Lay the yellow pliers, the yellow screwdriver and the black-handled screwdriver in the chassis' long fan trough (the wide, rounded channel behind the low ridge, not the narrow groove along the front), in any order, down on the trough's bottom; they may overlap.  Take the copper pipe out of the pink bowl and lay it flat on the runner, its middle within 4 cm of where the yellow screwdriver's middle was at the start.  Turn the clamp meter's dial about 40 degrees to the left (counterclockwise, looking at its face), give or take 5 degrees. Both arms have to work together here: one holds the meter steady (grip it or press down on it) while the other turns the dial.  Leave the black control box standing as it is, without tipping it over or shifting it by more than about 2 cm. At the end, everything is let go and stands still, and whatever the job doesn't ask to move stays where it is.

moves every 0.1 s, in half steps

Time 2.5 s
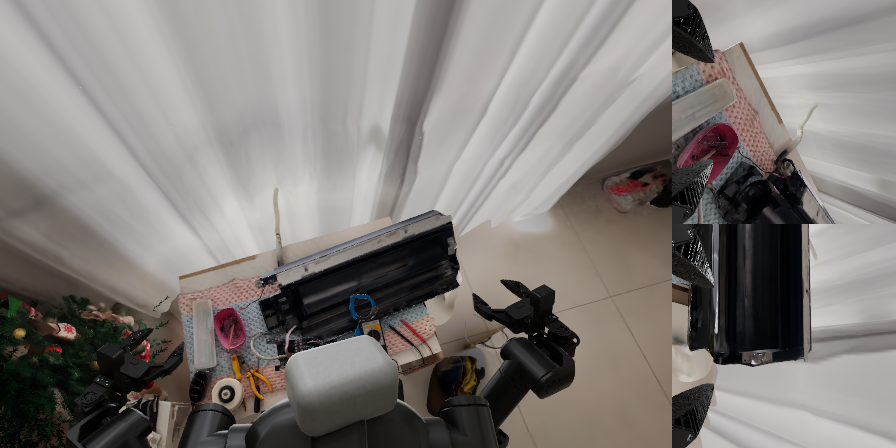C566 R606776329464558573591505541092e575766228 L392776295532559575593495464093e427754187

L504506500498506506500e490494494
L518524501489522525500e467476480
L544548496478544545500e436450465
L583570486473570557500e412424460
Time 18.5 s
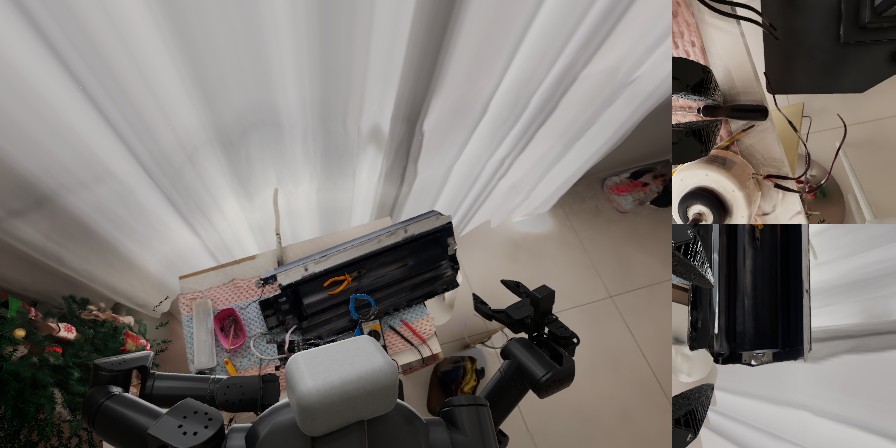C566 R606776329464558573591505541092e575766228 L444827258473596501404473499013e382729254

L496504496498500502485
L498504496498500500489
L498504496500500500489
L498504498500500500489
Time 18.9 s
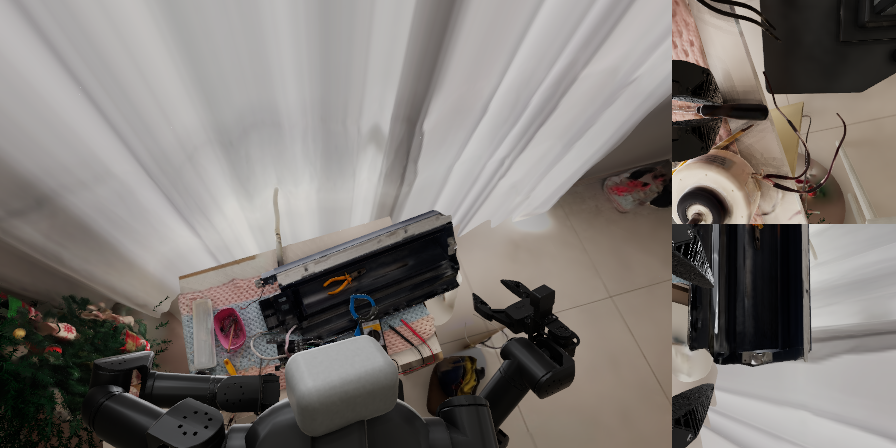C566 R606776329464558573591505541092e575766228 L444827257473596501404473499011e382729254

L496492494494500498490
L494482490490500494490
L490454492484494489490
L486432493481490485490
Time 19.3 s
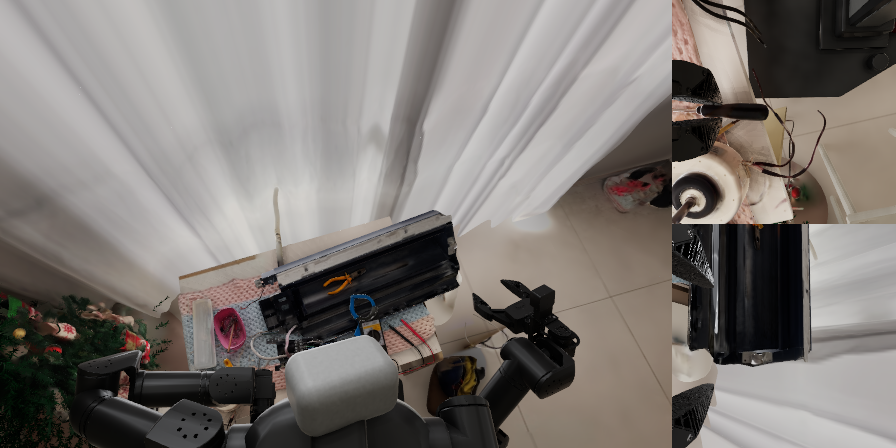C566 R606776329464558573591505541092e575766228 L443821253479597490402479499011e378722251

L484414509485484487490
L481406517488480489490
L488406531496484494490
L492410542504486498490
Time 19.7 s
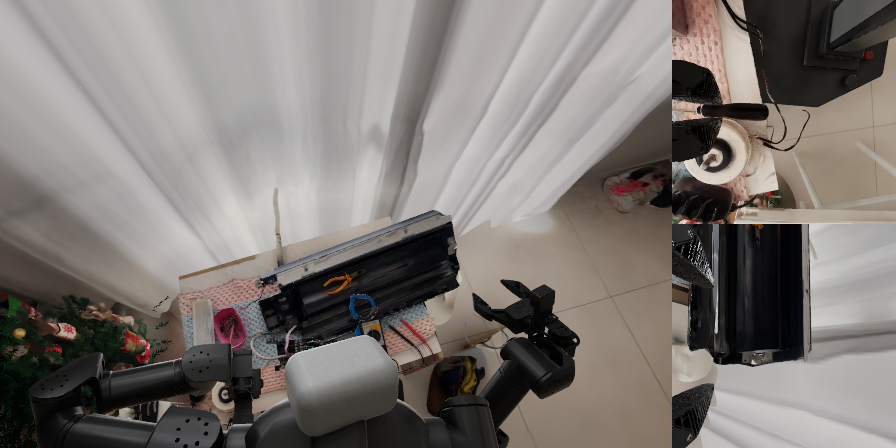C566 R606776329464558573591505541092e575766228 L440803255487597479402485489011e372709245

L503406554512494499490
L507402566518498501490
L516404577526504501490
L522408581530510499490
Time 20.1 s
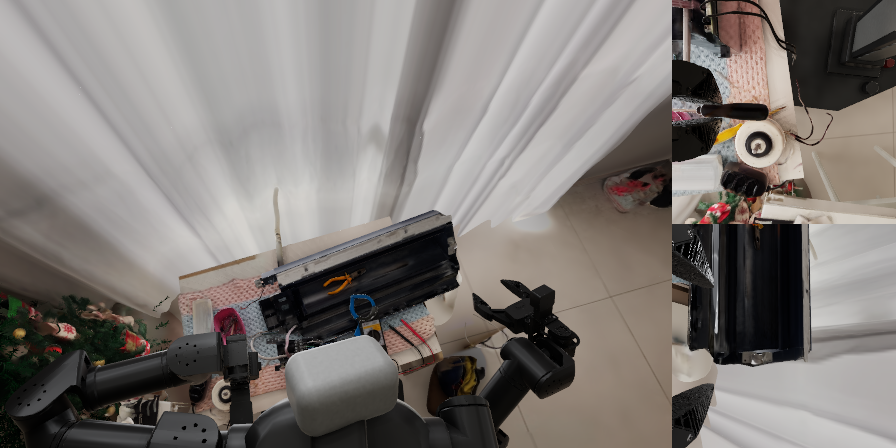C566 R606776329464558573591505541092e575766228 L442784268487599491402486487011e371703245

L525422571528514499490
L523434565526514501490
L525442561524514501490
L527442561524516499490
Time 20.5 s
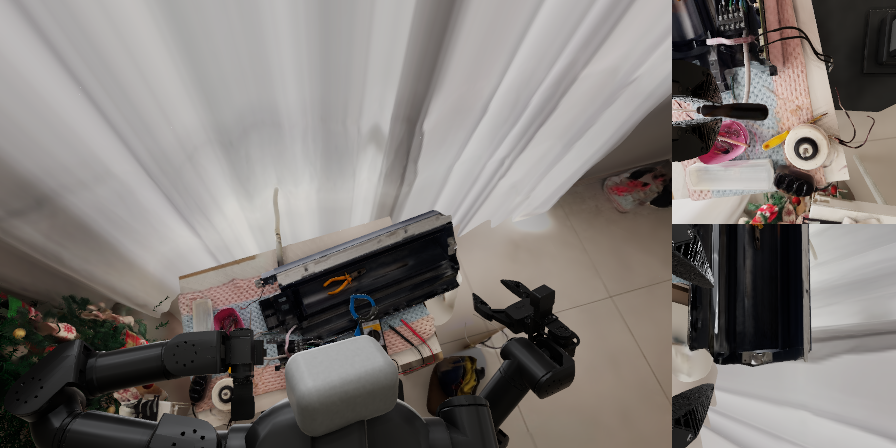C566 R606776329464558573591505541092e575766228 L446771280486599509401487494011e372701250

L518464537516510499490
L507486514506504500490
hold
hold
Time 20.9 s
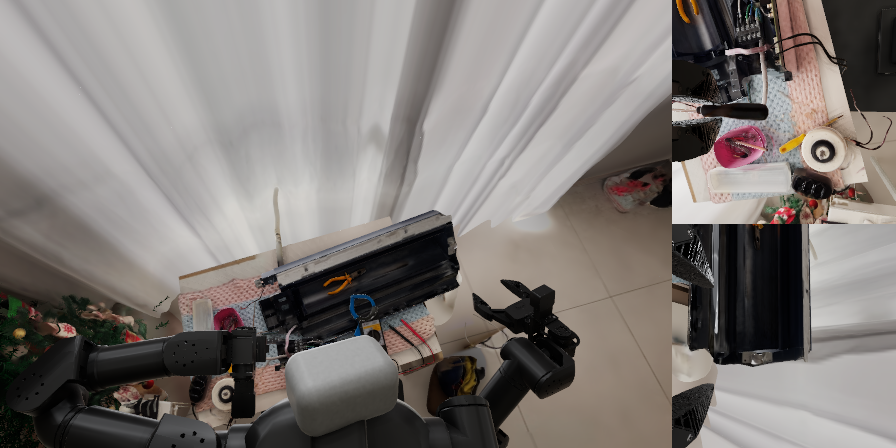C566 R606776329464558573591505541092e575766228 L447768283487598514401487496011e373700253

hold
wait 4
L506504508502504498490e502502504
L521512531506512496490e509508522
L543522560512522495490e520516547
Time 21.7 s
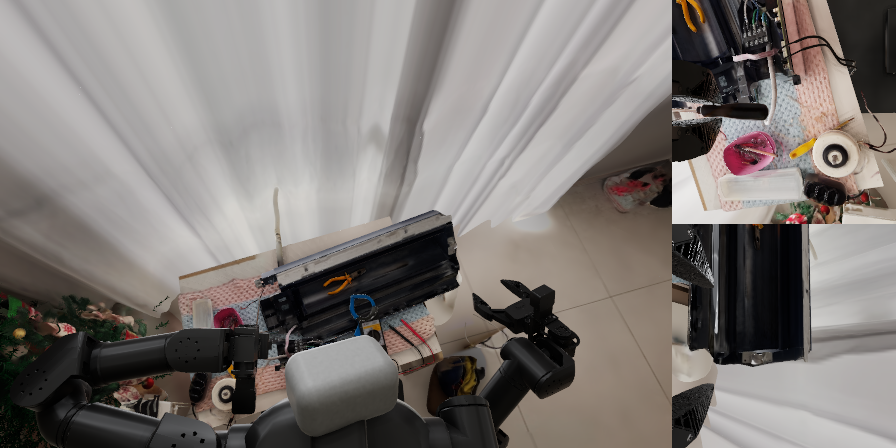C566 R606776329464558573591505541092e575766228 L451769289489598519401489502011e375702257

L566534581516534493490e535522570
L586548592516544493490e548526584
L598560595518552497490e563530595
L604572589518558503490e579530600
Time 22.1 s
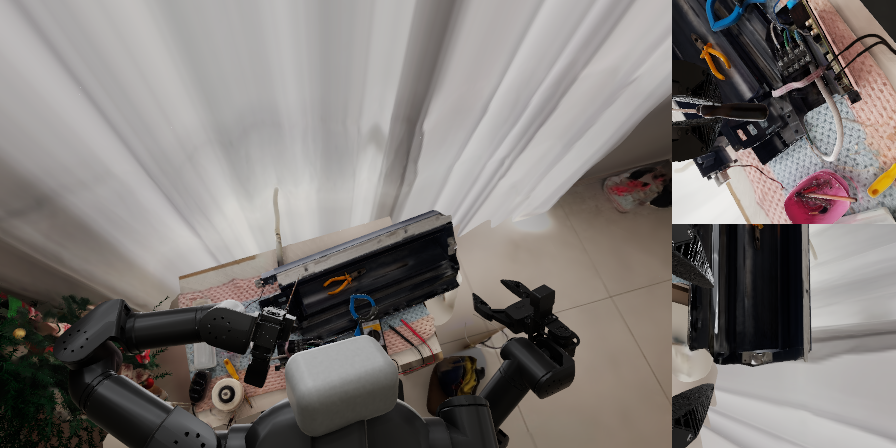C566 R606776329464558573591505541092e575766228 L469779308503594534407490534011e385707273

L602582577516564511490e593530599
L595590567513566519490e604528591
L581594556511564525490e612524581
L566592547511560529490e613518568
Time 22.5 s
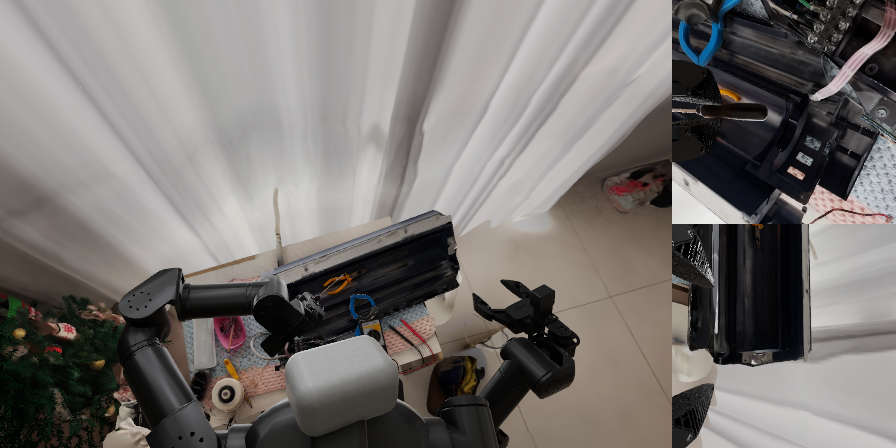C566 R606776329464558573591505541092e575766228 L487796322508591541435473571011e406712291

L546584542508554532490e610514553
L528570537508546534490e602512541
L516552535508536532490e587508530
L509536526505526526490e567504519
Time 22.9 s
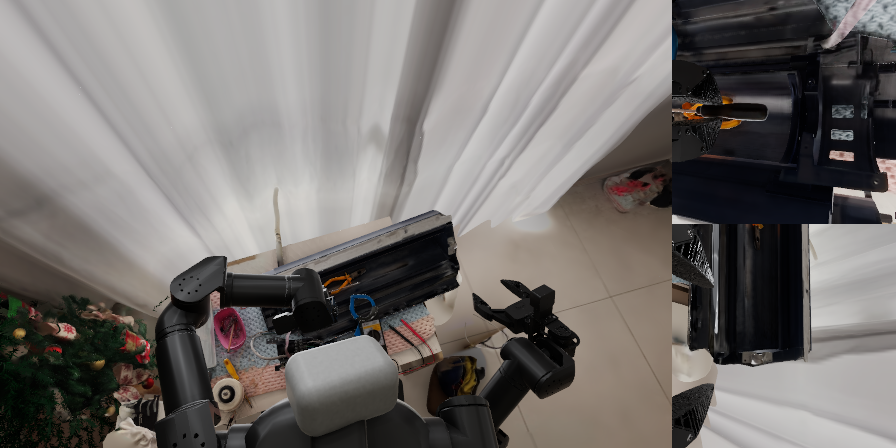C566 R606776329464558573591505541092e575766228 L493809330501589545468458585011e424714299

L505520516503514516490e540502510
L502508508502506506490e514502503
hold
hold
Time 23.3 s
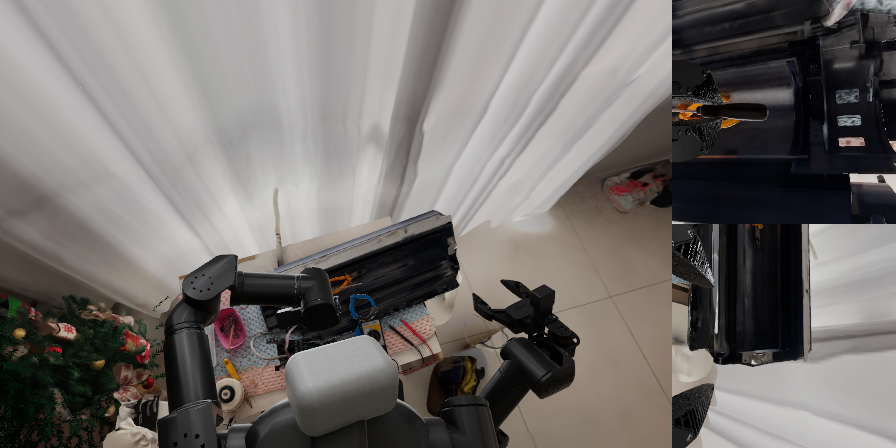C566 R606776329464558573591505541092e575766228 L493811332499589546474455585011e429714300

hold
hold
L498508502506490504490
L496514506512484511490
L502520502511482513490
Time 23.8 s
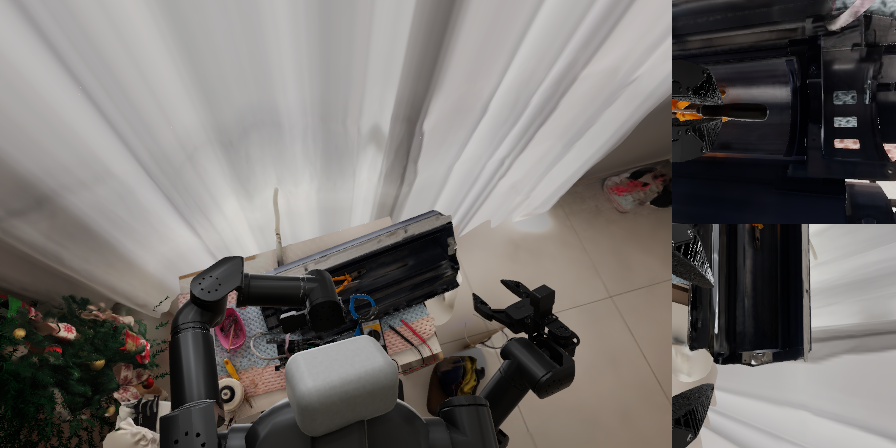C566 R606776329464558573591505541092e575766228 L493812333491586551469449580011e433717300

L500520502513482513490
L500524504513482515490
L498526504513482515490
L500520504510488510490e535534486
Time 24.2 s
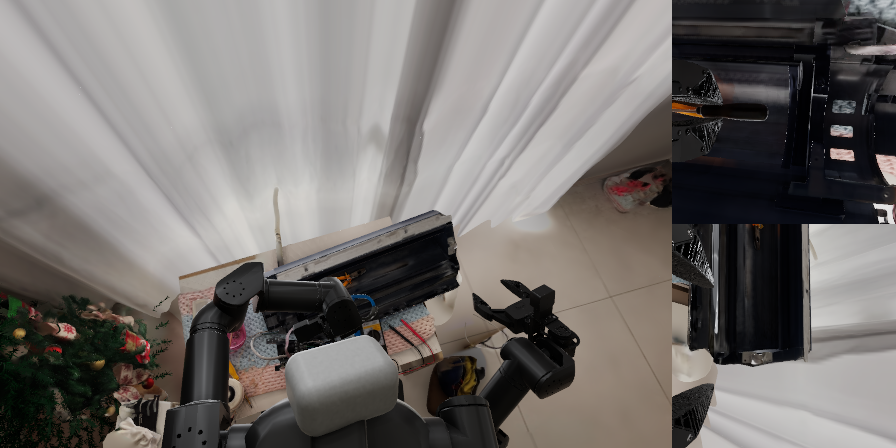C566 R606776329464558573591505541092e575766228 L492816335476578557465438570011e442723298

L500516500504494506490e519526489
L502508498500498502514
L504502500500500500512
L502500500500500498509
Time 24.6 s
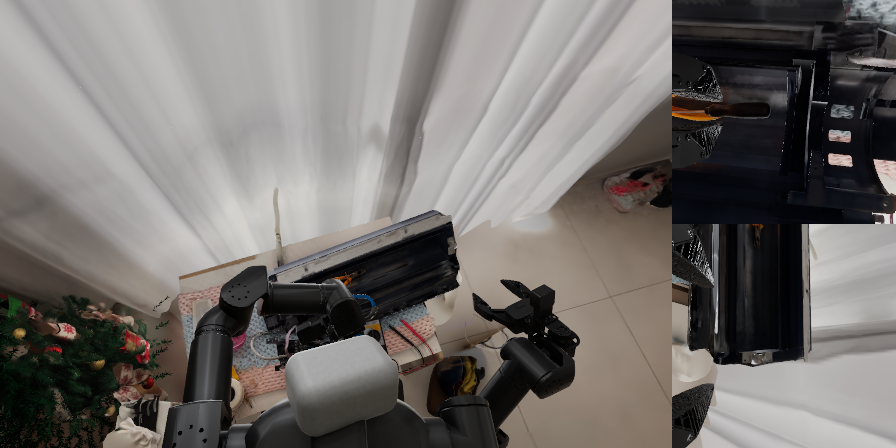C566 R606776329464558573591505541092e575766228 L492817335473578557465437569020e444726297

hold
hold
hold
hold
L500490494
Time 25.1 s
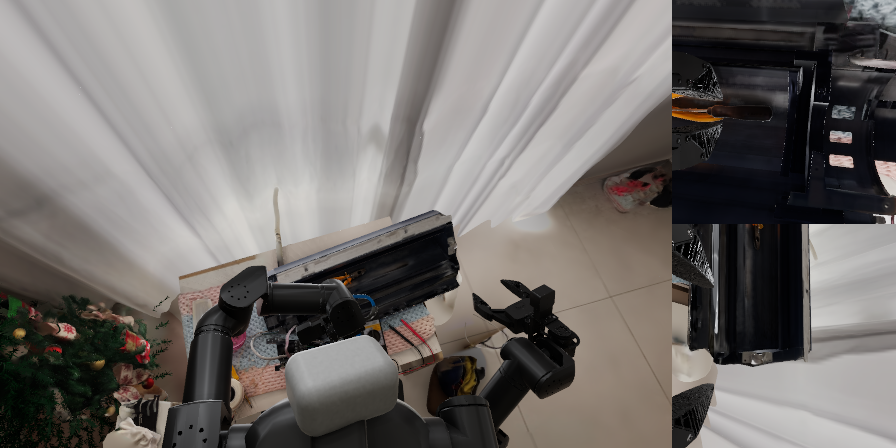C566 R606776329464558573591505541092e575766228 L492817334474578557465437569021e443726297

L501480488
L487460479500498494500
L471444475499494488500
L447428473499492482500
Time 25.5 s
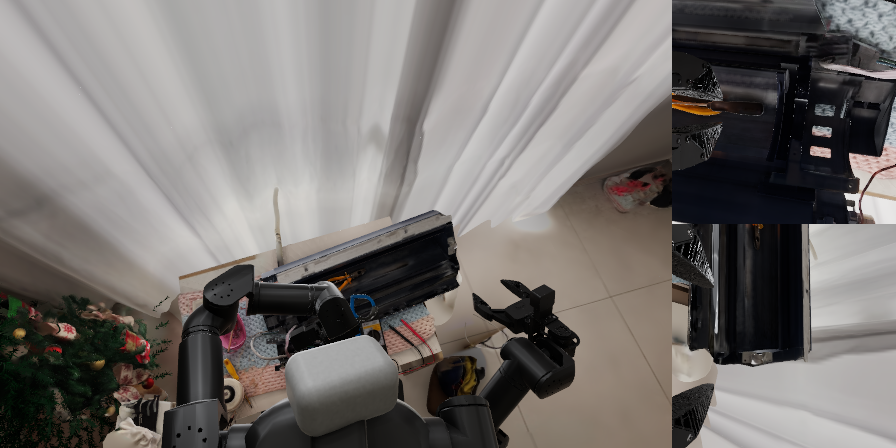C566 R606776329464558573591505541092e575766228 L488809329477580556459440569021e433723297

L433416473499490478500
L423412470499488474500e363436479
L423414472499486472500e362430463
L417414474501486472507
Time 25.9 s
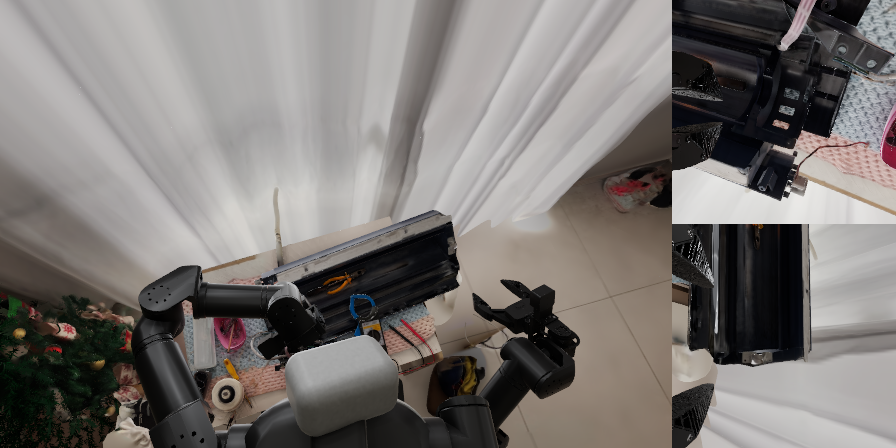C566 R606776329464558573591505541092e575766228 L473792323487584553443450565022e407713291

L417416474501484470507
L429424479503484472507
L439434483505484476500
L443440483503486478500
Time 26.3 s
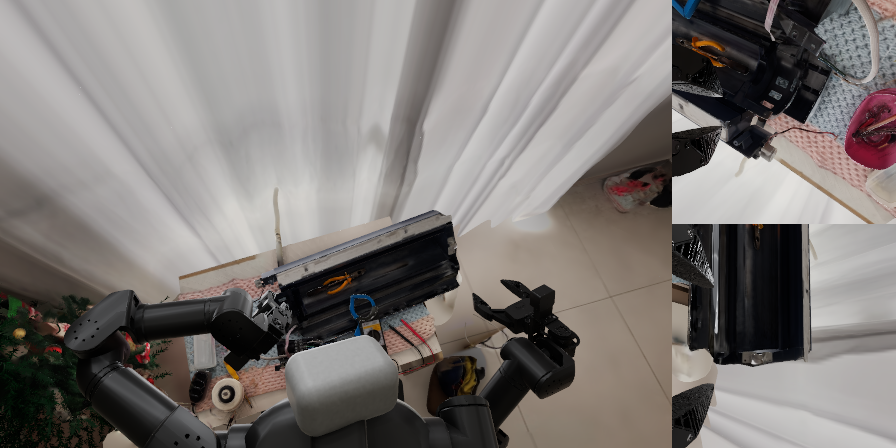C566 R606776329464558573591505541092e575766228 L460778318498585552428463558029e385705274

L443440483503486476500
L462462494505490486500
L484484501
hold
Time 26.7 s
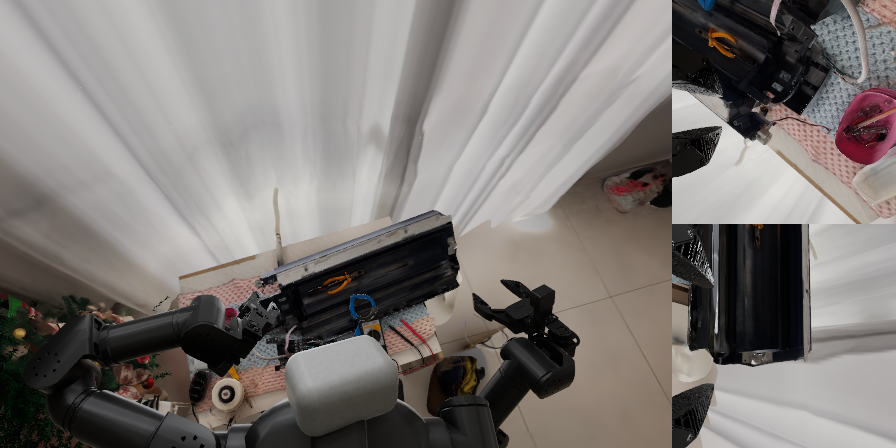C566 R606776329464558573591505541092e575766228 L454772316502584554422468553030e377701261

hold
hold
L481528485488490497500e496504490
L433594443460460492500e484514459
L375660384432426491500e474520425
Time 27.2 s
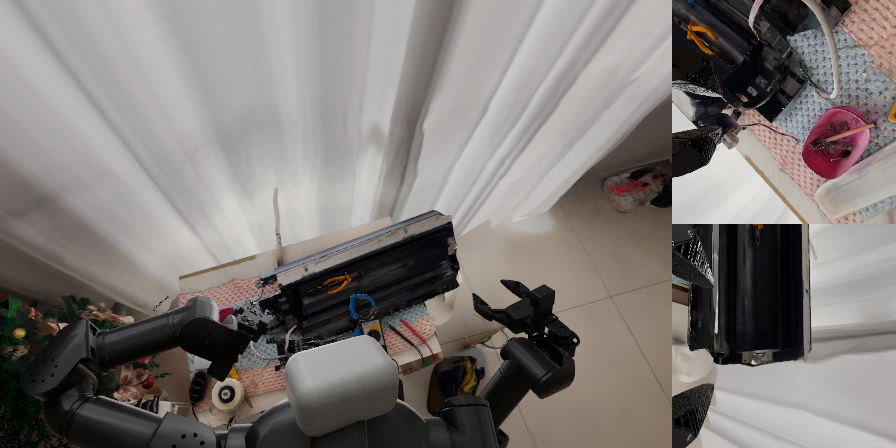C566 R606776329464558573591505541092e575766228 L449780312500590544415477547030e375702258

L342682336422406494500e470514406
L344656324430410503500e476502411
L386600364454438506500e485496437
L449542435480474503500e493496472
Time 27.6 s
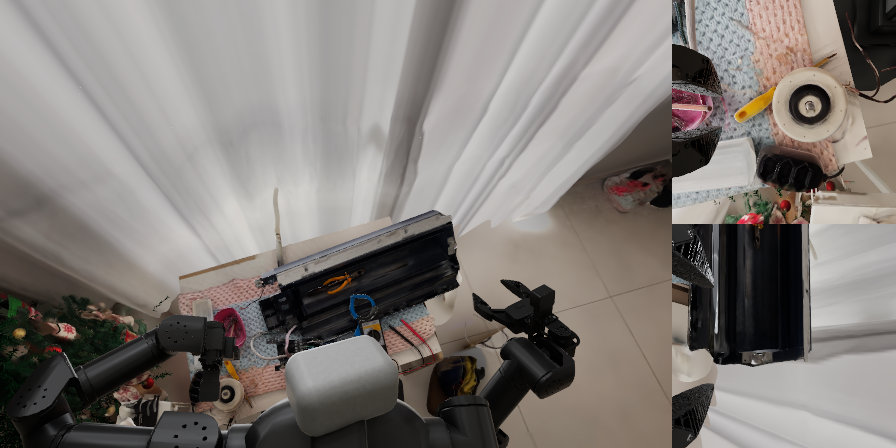C566 R606776329464558573591505541092e575766228 L421810281489599494401489498030e371703242

L487510481494494502500
hold
hold
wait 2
L502506502506494502500
